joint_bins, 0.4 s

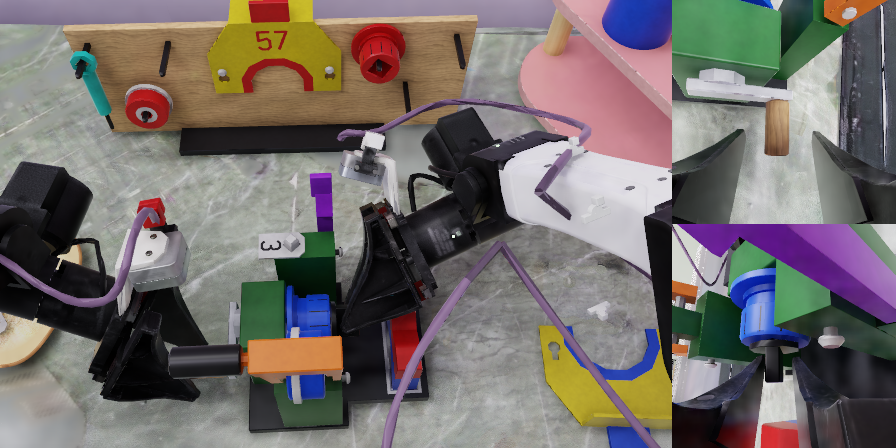R joints 24 117 75 -40 -75 -32, 259 -17 102, -35 90 -26, 67 5 -74, 23. L joints -10 87 51 -53 61 64, 204 134 109, -14 -87 -48, -93 -5 35, 55. Camera 5 -10 706, 51 1 -86, 1 -100 -1

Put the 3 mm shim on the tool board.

119 129 134 104 129 103 70 125 134 167 113 96 119 162
